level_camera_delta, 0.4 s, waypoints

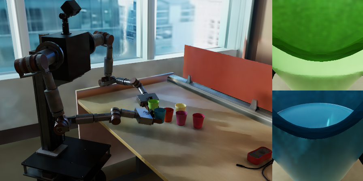R 139 781 1621, 94 27 21, 22 0 -98, 66. L 118 806 1850, 32 26 -91, -94 0 -33, 66. Camera 868, 0 34 94, 100 0 0

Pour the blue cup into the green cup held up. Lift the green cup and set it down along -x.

R502514480500501500497 L502504515501497501497
